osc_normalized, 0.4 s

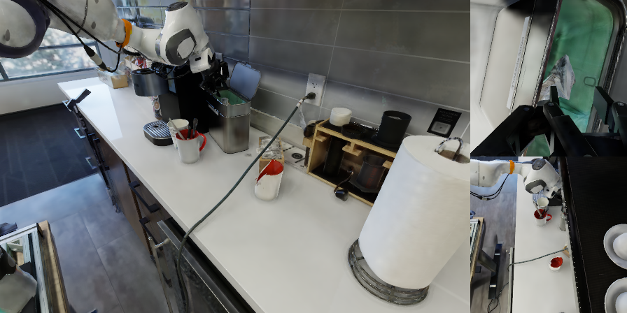R 803 202 238, 52 12 -85, 85 2 53, 41. Camera 249 -579 530, 53 66 -54, 78 -62 0

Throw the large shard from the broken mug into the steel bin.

[0.002, 0.000, 0.002, 0.001, -0.004, 0.001, -0.41]
